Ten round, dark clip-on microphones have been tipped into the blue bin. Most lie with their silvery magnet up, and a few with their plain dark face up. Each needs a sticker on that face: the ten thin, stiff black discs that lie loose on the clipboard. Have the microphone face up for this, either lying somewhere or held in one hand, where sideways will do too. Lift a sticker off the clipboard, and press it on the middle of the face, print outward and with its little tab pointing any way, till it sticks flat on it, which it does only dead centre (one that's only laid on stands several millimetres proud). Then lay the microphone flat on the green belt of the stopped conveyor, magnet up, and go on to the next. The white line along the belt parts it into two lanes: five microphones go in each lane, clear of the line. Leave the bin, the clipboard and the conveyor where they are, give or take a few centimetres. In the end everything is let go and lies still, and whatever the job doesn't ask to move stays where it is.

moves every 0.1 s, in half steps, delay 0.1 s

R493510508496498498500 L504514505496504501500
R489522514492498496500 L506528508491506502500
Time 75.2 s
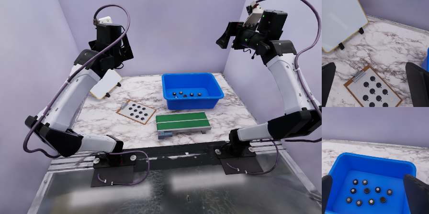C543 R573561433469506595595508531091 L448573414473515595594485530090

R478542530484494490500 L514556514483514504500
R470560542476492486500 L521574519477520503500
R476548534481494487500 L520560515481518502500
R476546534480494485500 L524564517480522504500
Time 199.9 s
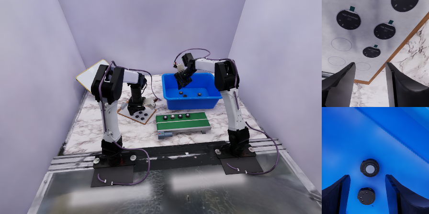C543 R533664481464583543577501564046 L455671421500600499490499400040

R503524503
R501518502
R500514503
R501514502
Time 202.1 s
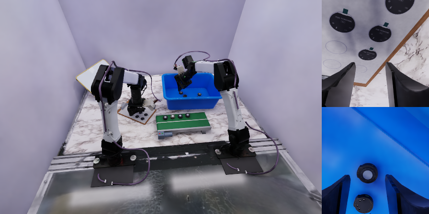C543 R533668482463583542577502564046 L454673420499600498490498400040

R499530496 L499528508
R499530496 L499528508
R500526497 L498526507
R499524498 L498526507
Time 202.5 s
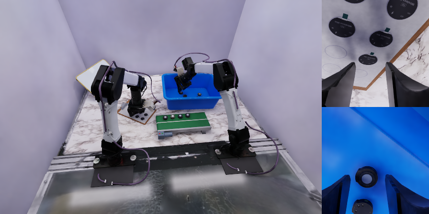C543 R533671482463583542577502564046 L454675420500600500490500400040

R500522497 L498530504
R499518496 L498528504
R501516494 L498524504
R499514496 L498520504
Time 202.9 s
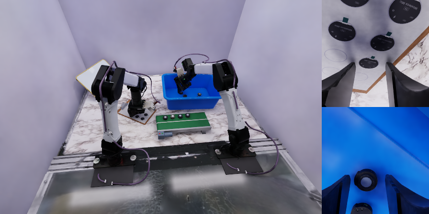C543 R533672482463582543577501564046 L454676421500600500490500400040

R501512494 L498518504
R501512494 L498518504
R501512494 L498518504
R501512494 L498516501
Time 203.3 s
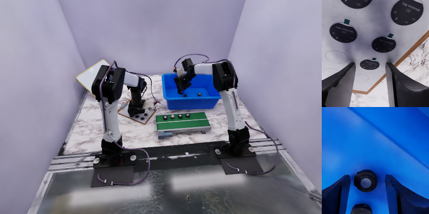C543 R533673482463582543577501564046 L454677421500600500490500400040

R500508497 L498512501
L498512501
L498512501
R500498500502502499469 L498512501497502500482
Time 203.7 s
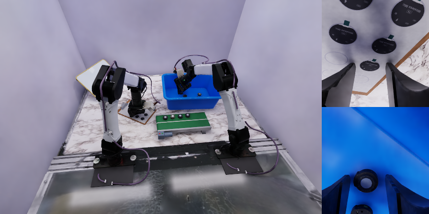C543 R533674482463583542577502564046 L454677421500600500491500400040

R500498500502502499469 L498512501497502500482
R500498500500502500477 L500512503497502500487
R504496502500502500488 L501510502
R504496502500502500488 L501508502
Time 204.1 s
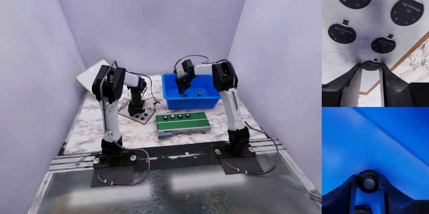C543 R533674482463583542577502564029 L454677421499600499491499400023

R501496502502502499488 L501508502
L501508502497502500489
L501508502497502500489
R503496500 L501508502497502500490
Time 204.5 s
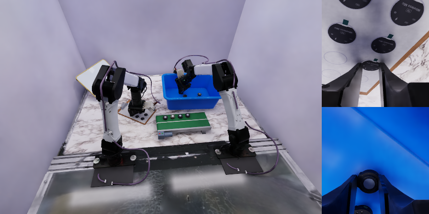C543 R533674482463583542577502564029 L454677421499600499491499400022

R501496502 L501508502497502500491
L501508502497502500491
L501508502
L501508502
L501508502
L501508502
L501508502
L501508502
L501508502
L501508502
L501508502
L501508502
L501508502
L501508502
L501508502
R500482500 L501494502
R500466500 L501480502
R497442490496502508490 L504450502499502496490
R492418478494504518490 L507422502499500493490
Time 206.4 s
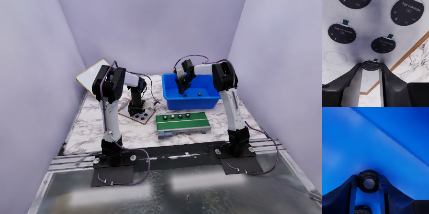C543 R534674482464583542577501563029 L454677421499600499491499400022

R483400463488508533490 L521400504501500479490
R470388450487508547490 L532386502502500465490
R465398438481510556490 L542386494502500455490
R466418430475510559490 L545390489503500449490
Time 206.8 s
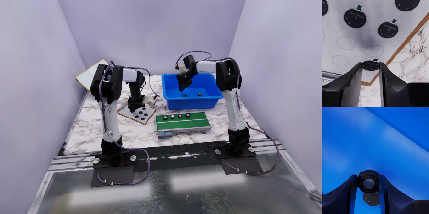C543 R533664478459581542580510559029 L456668423508600498493499400022

R463434432474510563490 L550402485500500446490
R458436436475510564490 L554408484500502443490
R457432437476510566490 L557408487500502443490
R453420442480510565490 L560406488503502441490
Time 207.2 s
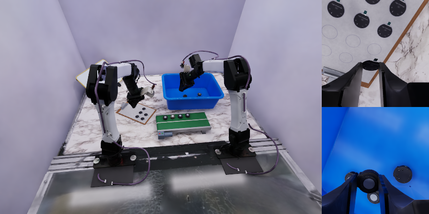C543 R532657467445575537580535549029 L461658422531595498496499400022

R453414445482510566490 L561404489505502442490
R454412447483510568490 L562402488506500441490
R456414446483510568490 L561402489508500440490
R459416446482508566490 L562400491507500438490
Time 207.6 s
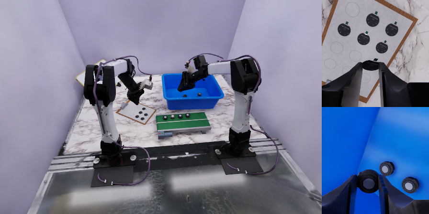C543 R528650458431563537572558537029 L467650421552585498498498400022

R460414447483508565490 L561400492507500438490
R461412449484508567490 L562398494508500437490
R462412446484508567490 L562398491508500437490
R462410446486506565490 L561394489511500437490
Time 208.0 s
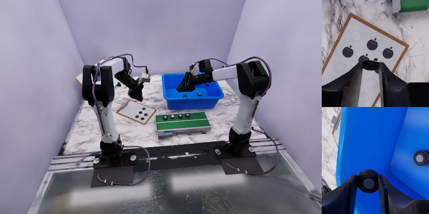C543 R526643449420545540556580522029 L474642421574567499501498400022

R462408446486506565490 L561394489511500437490
R462406446488506564490 L561396489510500436490
R459406440488504564490 L560400488507498435490
R461406439488504564490 L558404489505498437490
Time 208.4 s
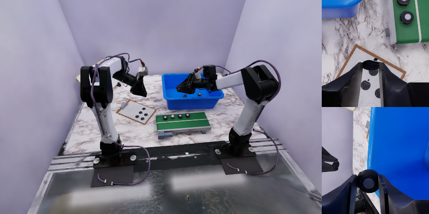C543 R524637443415530544538592511029 L480634421587549501502500400022

R463408445488506561490 L559406491505498439490
R467410450489508560490 L559404493507498442490
R469416458492508553490 L562410497508500450490
R473422463492508548490 L566414498510502456490
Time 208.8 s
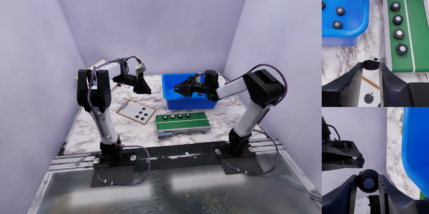C543 R519629432412510547511599500029 L487627420597525507508496400022

R474432475496506539490 L567422503514506466490
R476444483498504530490 L561432505514506476490
R478456489500504523490 L551440505515506483490
R481466492501502517490 L542446502513506487490
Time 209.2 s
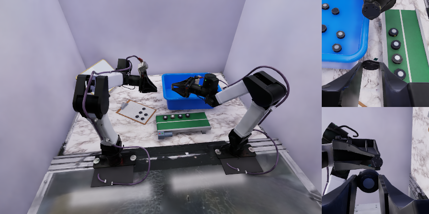C543 R516623429413500550498600496029 L494624421599514507508495400022

R487478493502500512490 L527456499511504491490
R484484493501498507490 L523466497511502494490
R481488495 L523472497509502495490
R475490492 L525478495509502498490
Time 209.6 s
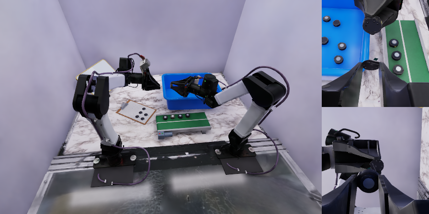C543 R515621429415496552493600496029 L498620422599510506506497400022

R472490494503494503490 L526480497509500498490
R473490496504494502490 L523484500507500499490
R477490500504496502490 L518484501507498499490
R481490502504496502490 L513486500507498499490
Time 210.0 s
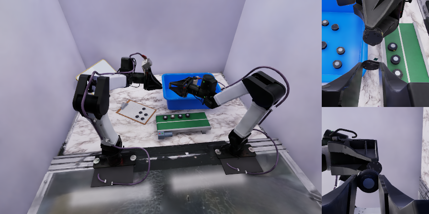C543 R513621427415496552492600496029 L500620421599509505505497400022

R483490504504496502490 L510486502507498499490
R485490504504494502490 L508488501
R484490503504494502490 L507488499
R484490503504494502490 L507488499
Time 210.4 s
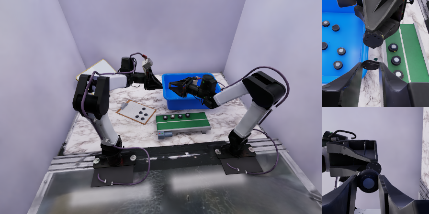C543 R513621427415496553492600495029 L501619421599509505505498400022

R486490501504494502490 L507488499
R490488498504494502490 L504490499
R495490497 L502490499
R498496494 L500492497
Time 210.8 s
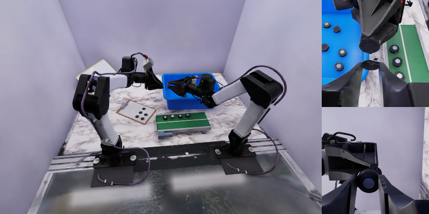C543 R511620428415495552492600496029 L502619422599509506506499400022

R499500496 L500492497
L500492497
L500494497
hold
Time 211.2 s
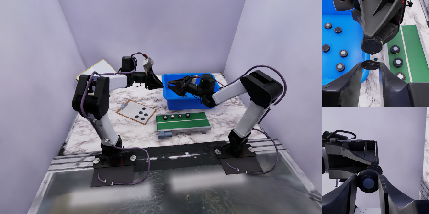C543 R511619428414494551491600497029 L502618421599509506506500400022

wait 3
L503498500
L507498499
L510496500
L511494501
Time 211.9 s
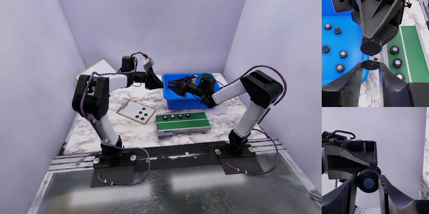C543 R511619428414494551491600497029 L503618421599509505505500400022

L507494502
L504496505
L501496504
L499496506
